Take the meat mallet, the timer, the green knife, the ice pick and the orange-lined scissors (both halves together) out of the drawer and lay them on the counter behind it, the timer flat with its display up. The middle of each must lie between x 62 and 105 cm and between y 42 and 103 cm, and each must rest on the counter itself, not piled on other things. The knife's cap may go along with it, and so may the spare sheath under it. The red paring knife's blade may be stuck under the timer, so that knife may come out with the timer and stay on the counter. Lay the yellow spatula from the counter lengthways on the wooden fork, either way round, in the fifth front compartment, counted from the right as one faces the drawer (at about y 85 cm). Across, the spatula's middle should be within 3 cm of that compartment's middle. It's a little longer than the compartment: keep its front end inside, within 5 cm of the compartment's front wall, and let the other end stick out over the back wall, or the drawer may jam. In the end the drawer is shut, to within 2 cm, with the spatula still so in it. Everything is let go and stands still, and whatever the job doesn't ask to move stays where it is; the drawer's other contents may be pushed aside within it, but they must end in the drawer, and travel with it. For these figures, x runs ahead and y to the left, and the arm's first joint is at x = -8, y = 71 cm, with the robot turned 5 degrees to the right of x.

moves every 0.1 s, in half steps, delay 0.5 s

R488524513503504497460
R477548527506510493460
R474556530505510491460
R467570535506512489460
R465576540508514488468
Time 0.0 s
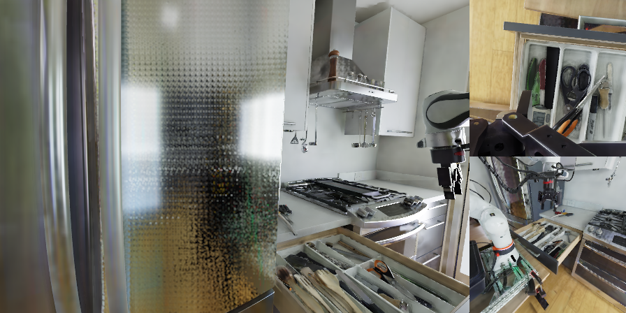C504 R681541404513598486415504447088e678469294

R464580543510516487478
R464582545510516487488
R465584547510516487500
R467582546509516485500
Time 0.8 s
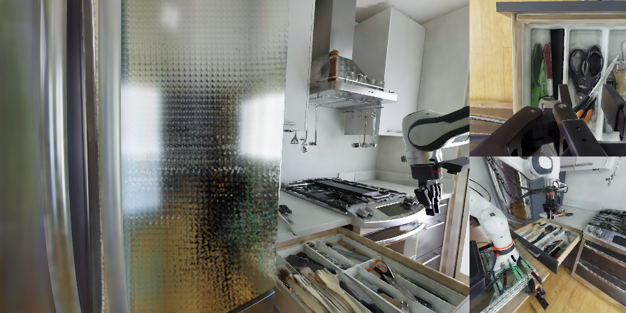C504 R672557412519598490411513457031e674465302

R469584550511516485500
R468582548509516485500
R469582550509516485500
R467582552509516485500
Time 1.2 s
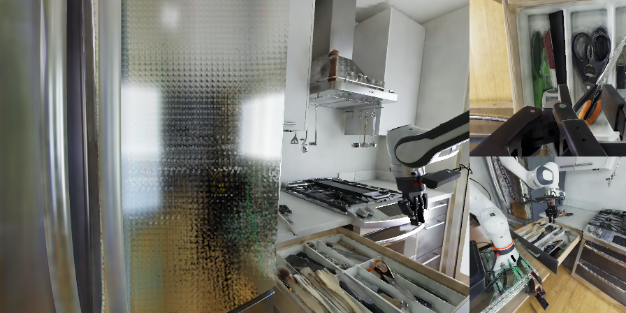C504 R666570419524597492408520466031e670462314

R467580557509516485500
R465580558509516485500
R464582560509516485500
R464582560509516485500
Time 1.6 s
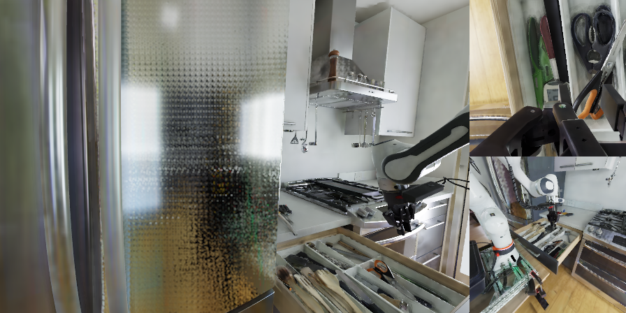C504 R661581424529596494407527473031e666461325

R466586559509516485500
R465588558509516485500
R469588556510516487500
R479588550508512488500
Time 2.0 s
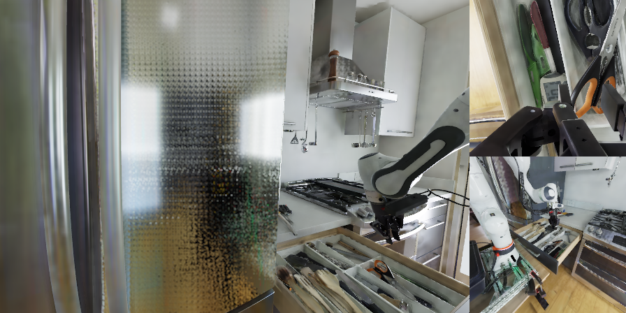C504 R656592429535594496407533482031e662462339

R491580541507510491500
R498570533506506493500
R505554528505504496500
R509542522505502496500
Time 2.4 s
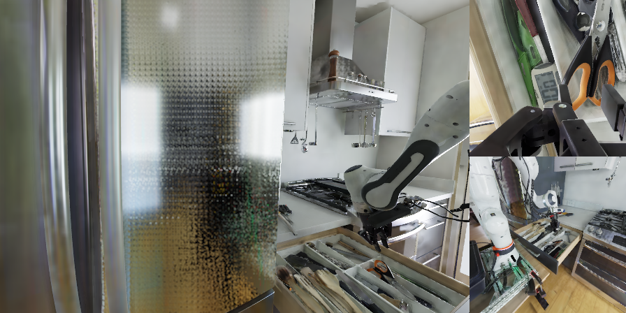C504 R652604436540591496409540491031e657466354

R512532519
R513526516
R512522514
R512520513
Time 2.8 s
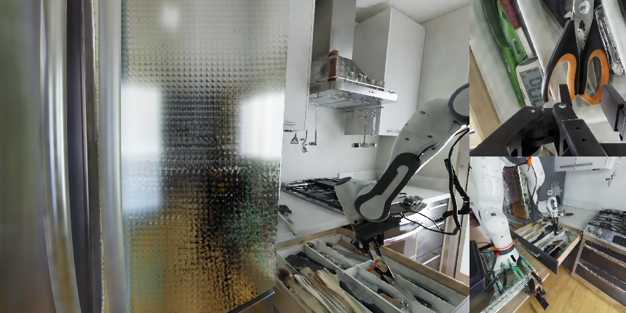C504 R649616439544590496410544496031e653471366

R511520511
R511520511
R511516511
R509512511
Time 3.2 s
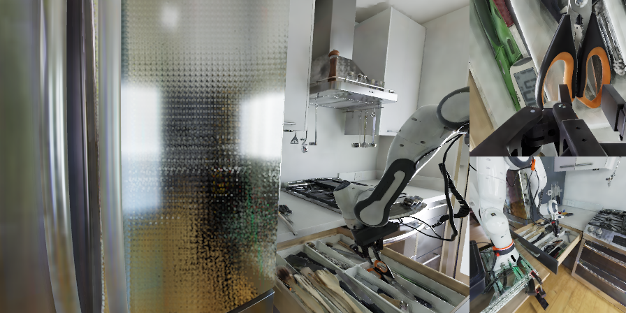C504 R651621441545589496410544497031e652474370

R506506510
R505504511
R505502511
R505502511
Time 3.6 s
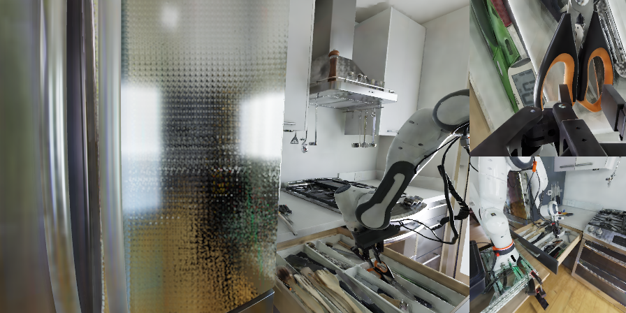C504 R652623441545589496410545497031e652475372

R505502507
R502502504
hold
hold
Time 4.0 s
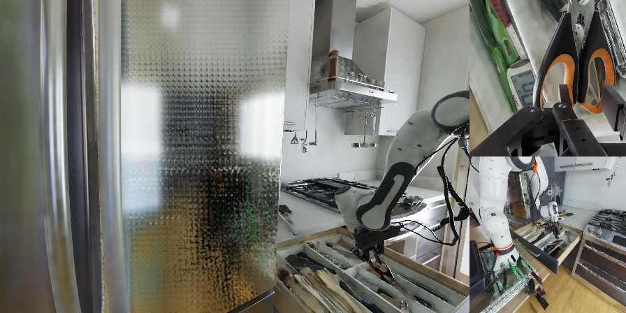C504 R652624441545589496411545497031e652476372

hold
hold
hold
hold
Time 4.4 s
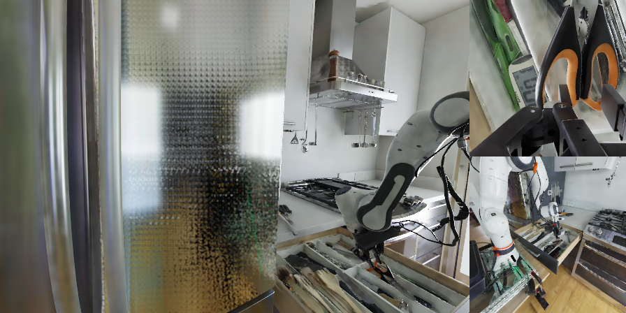C504 R653625442545589497411545498031e652476373

R504504500496500502500
R506510500492498501500
R508516499490498502500
R508520499486496502500
R512524497487498501500
R516528496490498502500
R512522493492500501500
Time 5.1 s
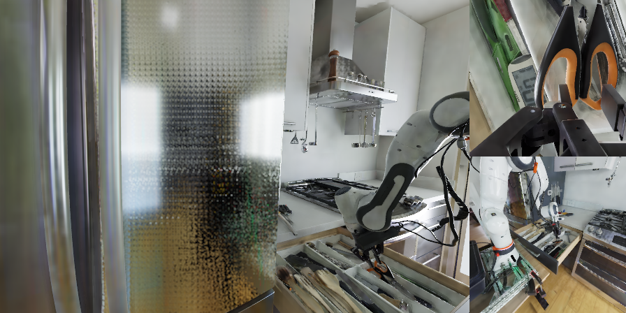C504 R653625442545589497411545498031e652476373

R510522494493500503500
R509520496495500504500
R510520498
R508516499
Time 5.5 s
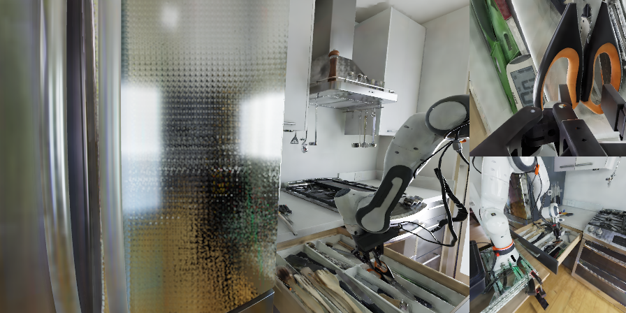C504 R654627443546589496411546495031e651478375

R508514499
R508516499
R509516501
R511516500
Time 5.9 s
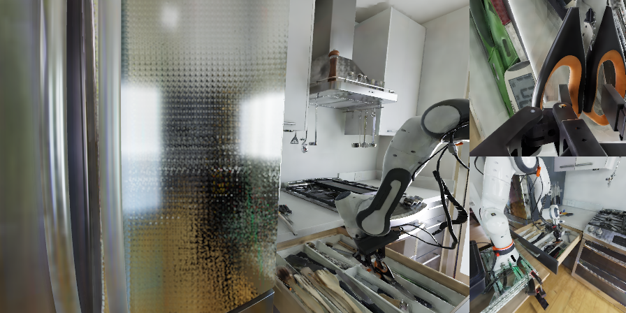C504 R655631442546589494411546495031e651480377

R509512501
R505508502
R503504503
hold
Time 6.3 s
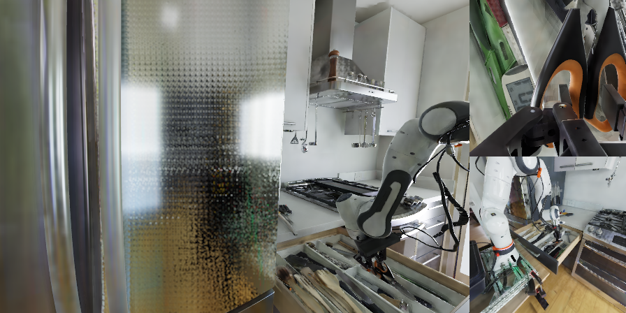C504 R656633441545589493411545495031e651480379

hold
hold
hold
hold
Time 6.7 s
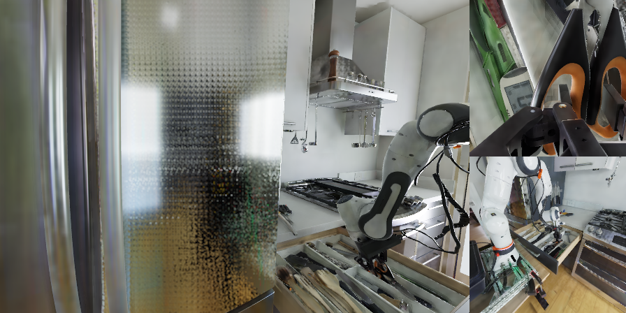C504 R657634441545589493411545495031e651481380

hold
R497500497
R495500498
R497500497500500500469
R499500498499500498469
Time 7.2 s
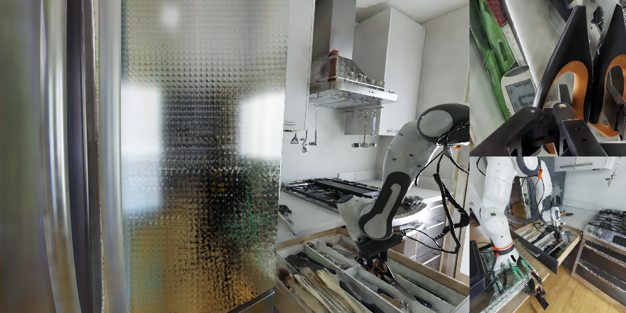C504 R658634442545589493411545495031e651481380

R501500497499500498473
R501500497499500498475
R501500497499500498475
R501500497499500498475
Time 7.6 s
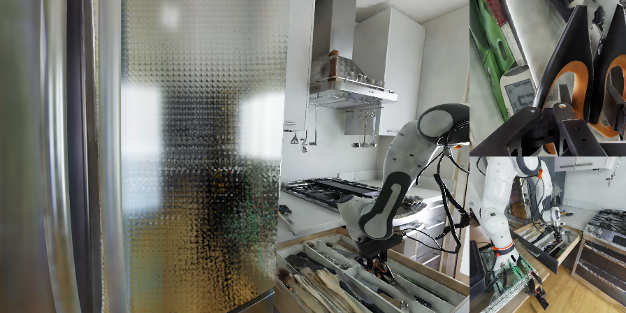C504 R657635442545589493410544494030e652481380

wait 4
R500480496
R501462493
R501444491
R498426490
R494410490502502506490
R489402485505504511490
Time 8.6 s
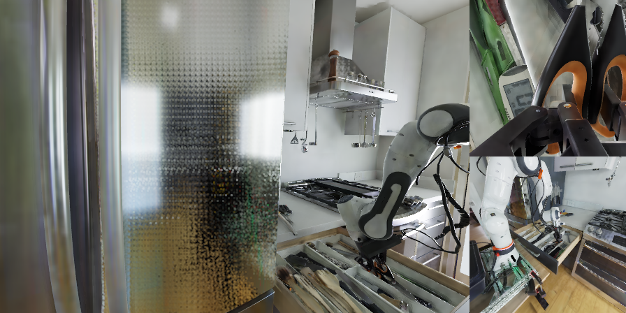C504 R657635441545589493411544493025e652481380

R482386482509506522490
R477370481515508531490
R472358484520510537490
R467350488524510542490
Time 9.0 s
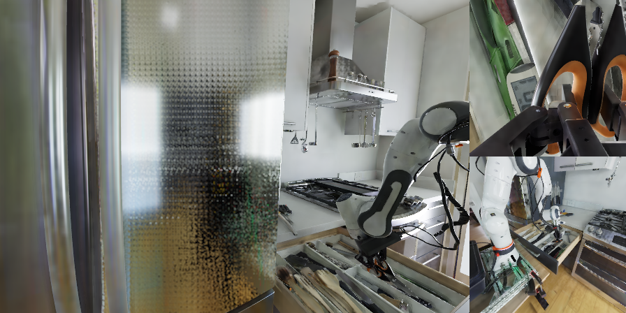C504 R657631442546588493411546493025e652479378

R467354488525510544490
R466360486524510542490
R476400484519506531490
R487438484515502520490
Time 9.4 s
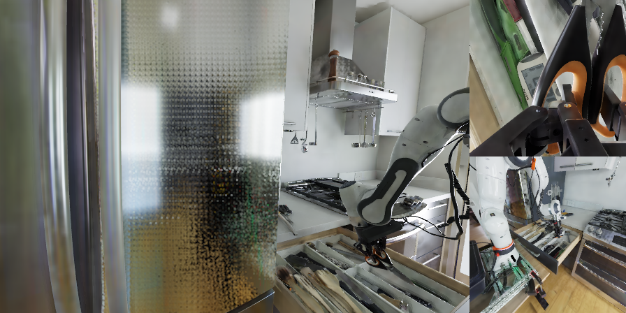C504 R654618443539592495408539498025e655472368

R494470485509500511490
R495488489506500510490
R495492493506500508490
R497490497506500508490
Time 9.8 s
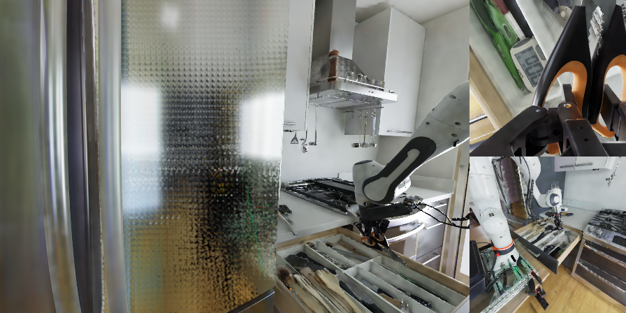C504 R649599444521598503402521506025e660464352

R498488496505500507490
R500488496
R500490496
R499494498
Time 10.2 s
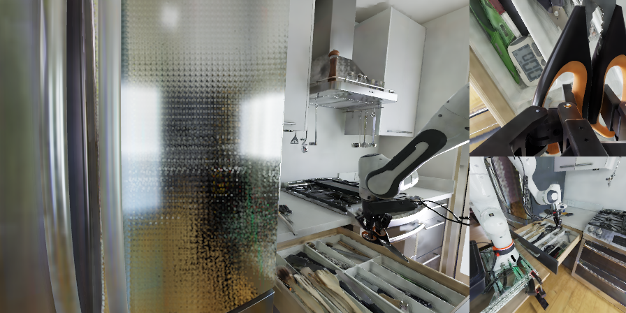C504 R649595442517598505402517507025e661462344

hold
hold
R499504503
R499504503
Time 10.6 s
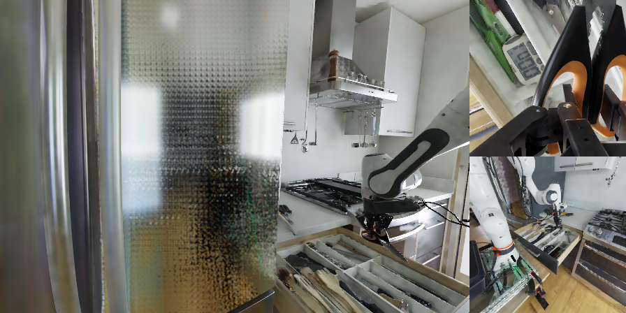C504 R648593442514599508401513507025e662462343

R499504503
R499504503
R499504503
R499504503
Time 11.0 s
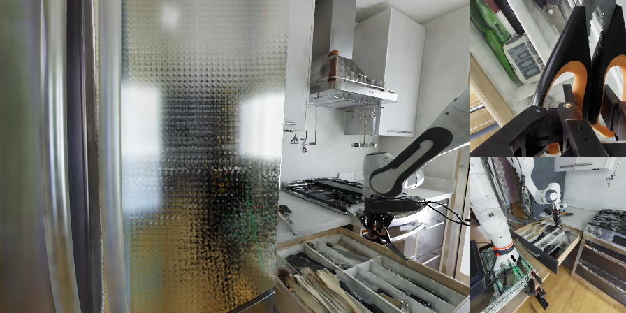C504 R648593442514599508401513507025e662462341

R499504503
R482496525501502508490
R464486549503504518490
R459480558506504519490
R452478572507502521490
R448478578505502524490
R443480582506502526490
R441482589507504527490
R440484592508504529490
R441486593508504529490
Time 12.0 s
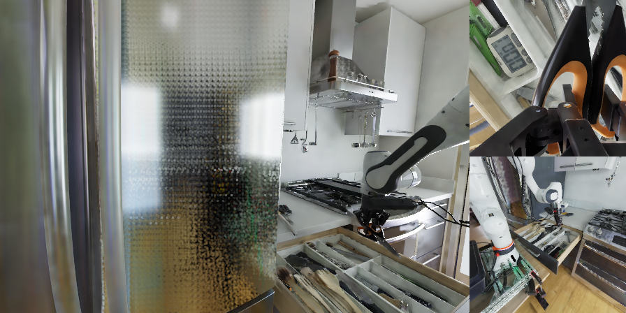C504 R644590447505599510401504510025e661462344

R441490593504502520490
R440494596502500510490
R437496595
R432500593
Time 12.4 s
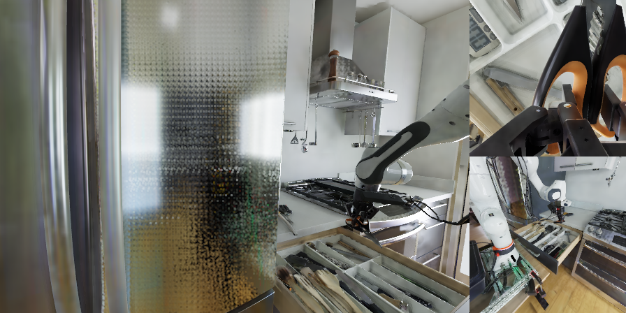C504 R636587457492599514401491511025e660463348

R432504593
R435506589494502500490
R438508591494504500490
R440510592493504499490
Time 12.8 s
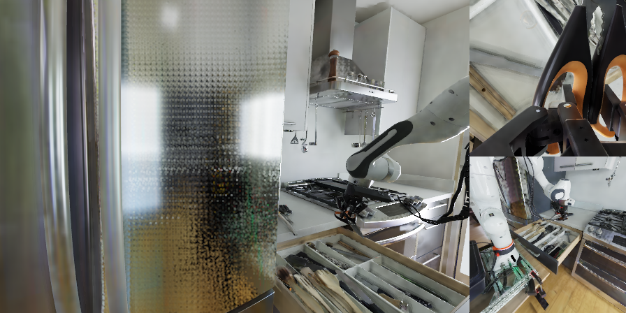C504 R628584471482597518403480511025e658466356

R442512591493504499490
R443514593494502496490
R444516595494502496490
R444516595493502494490
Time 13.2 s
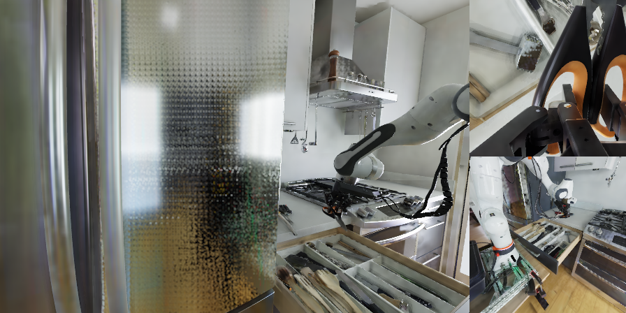C504 R619584483480596519403478510025e655471366

R443522593493502494490
R445528592495504493490
R452532583495504493490
R465544566495504493490
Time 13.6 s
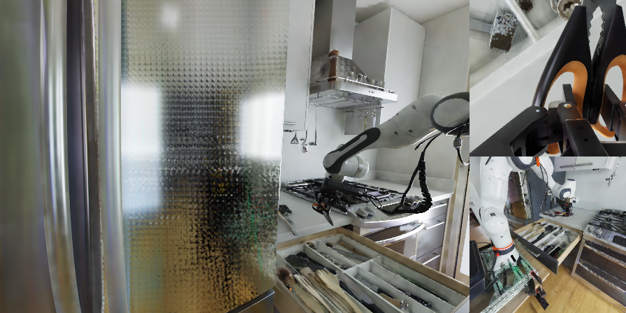C504 R612585493479596519403477511025e652477375

R476548551495504493490
R485548537495504493490
R491538525495504493490
R495532515497502493490
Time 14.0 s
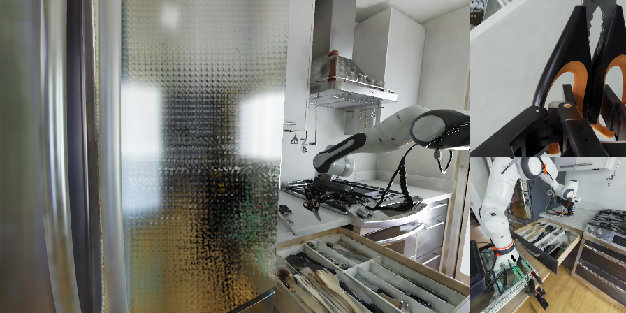C504 R603587506478596518403476510025e648487385

R499526507497502493490
R499524503497502493490
R499524503497502493490
R499526503497502493490
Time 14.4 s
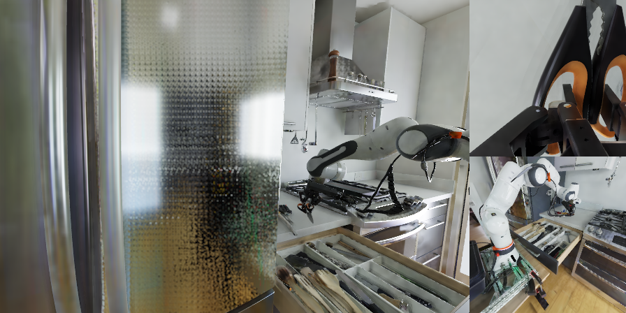C504 R600592512478596518404476511025e646495391

R499526503497502493490
R500524504499502492490
R500518504500502494490
R500512504500502494490
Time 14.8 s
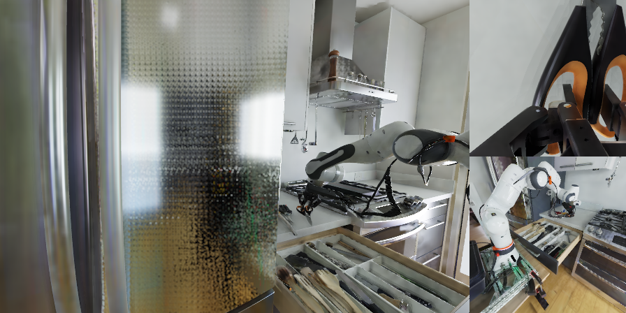C504 R599596513478596517403476511025e646498393

R500508504500504494490
R500506504500504494490
R500506504500504494490
R500508504500504494490
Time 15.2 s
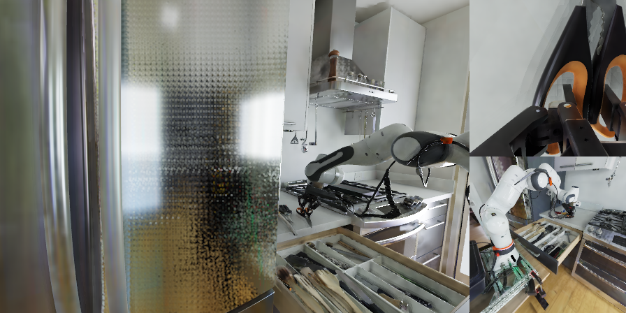C504 R599599513479596516403477511025e645499393

R499508503500502494490
R501506502
hold
R504500500
R504498498
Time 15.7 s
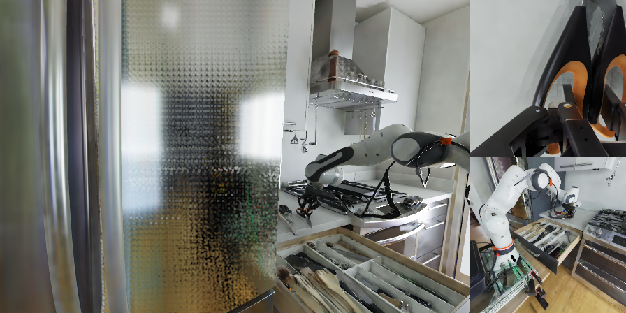C504 R599599513479596516403477511025e645500394

R503498497
R502498495
R500498496
R500500496
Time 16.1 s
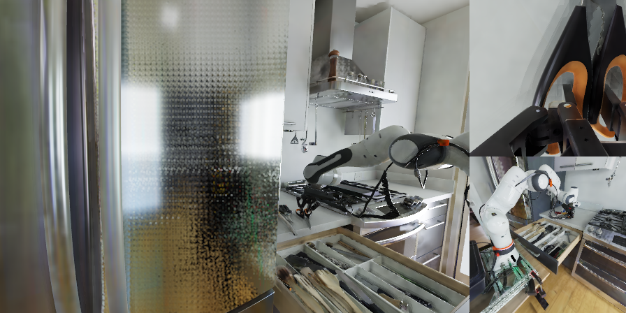C504 R599600514482597517403479512025e644501394

hold
hold
R499498498500500500514
R499498498500500500508
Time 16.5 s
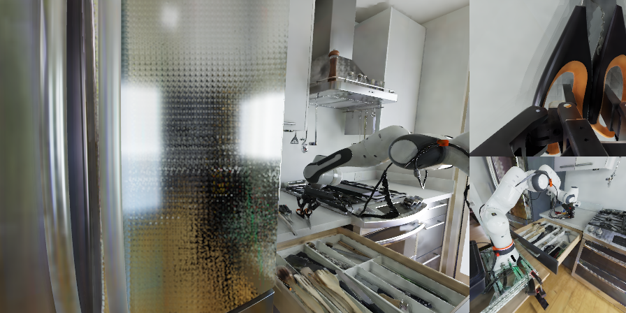C504 R599600514482597517403480512025e644501394

R499498498500500500508
hold
hold
hold
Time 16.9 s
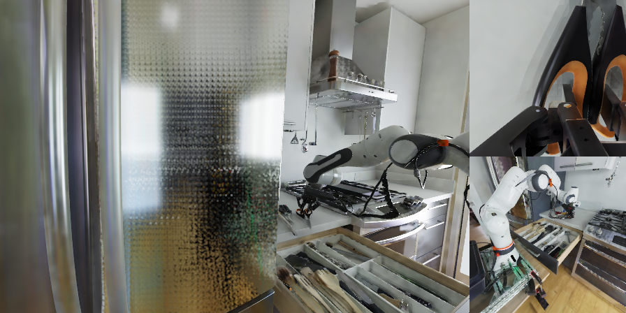C504 R599600514482597516403480512025e644501394

hold
hold
hold
hold
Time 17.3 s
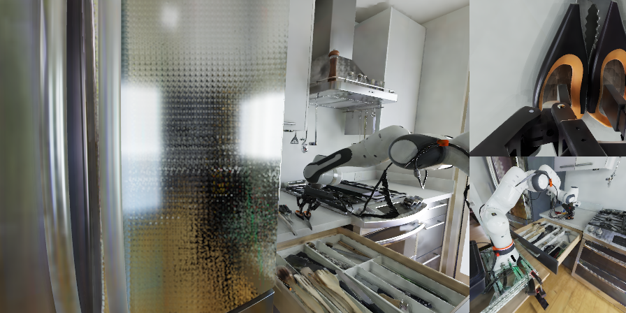C504 R599600514482597516403480512033e644501394

R504460494
R508420492
R527412471499496498485
R547418452498494494485
R560442436499490492489
R571474421498486490500
R576496412497484488500
R579508407497484488500
R560508425499486492500
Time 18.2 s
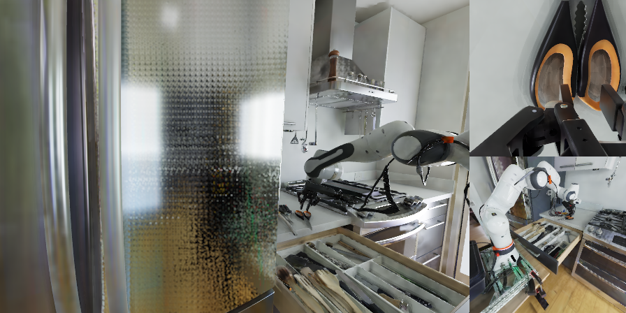C504 R600592513482597516403480512024e645497392

R560506430501486493500
R560504430503484492500
R567506427504482490500
R555502439504486494500
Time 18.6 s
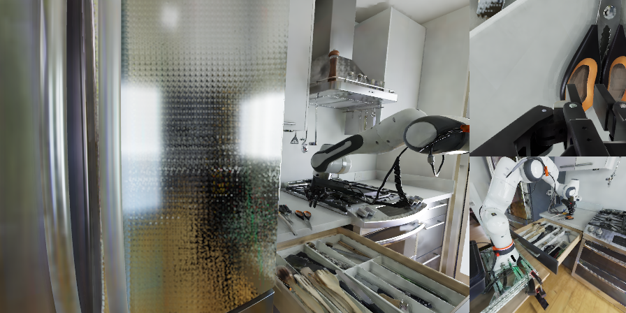C504 R609586505487598513401486508018e648488385

R557502438504486494500
R559502434504484494500
R566502429505482491500
R554500443506484493500
